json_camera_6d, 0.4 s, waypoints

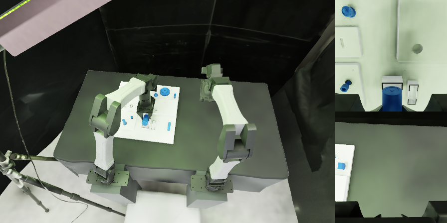R 197 -55 947, 2 2 100, 100 5 -2, 32. L -119 39 988, -2 54 84, 99 12 -6, 29. Camera 932, 1 -52 -86
{"right": {"position": [0.197, -0.055, 0.947], "rotation": [0.055, -0.998, 0.016, 0.998, 0.054, -0.022], "gripper": 0.032}, "left": {"position": [-0.119, 0.039, 0.988], "rotation": [0.130, -0.832, 0.539, 0.991, 0.117, -0.057], "gripper": 0.029}}

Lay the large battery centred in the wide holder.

{"right": {"position": [0.197, -0.055, 0.947], "rotation": [0.054, -0.998, 0.017, 0.998, 0.054, -0.022], "gripper": 0.032}, "left": {"position": [-0.119, 0.040, 0.996], "rotation": [0.130, -0.844, 0.521, 0.991, 0.117, -0.057], "gripper": 0.000}}
